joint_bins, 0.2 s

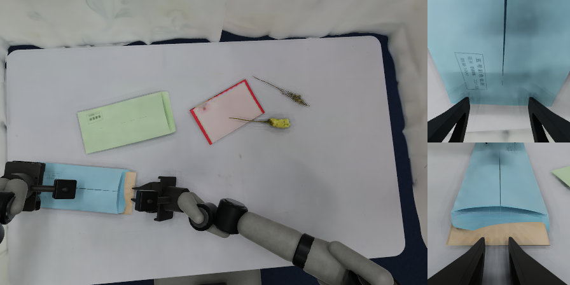R joints -28 19 -74 -81 24 -3 -16, 362 170 11, 14 90 -42, 99 -16 0, 23. L joints -42 68 -63 -90 -23 11 -56, 407 408 19, 3 18 -98, -99 15 0, 59. Camera 414 17 742, 9 -7 -99, -7 -100 6

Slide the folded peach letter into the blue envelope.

129 126 128 129 126 129 130 48 128 128 128 129 128 128 128 165
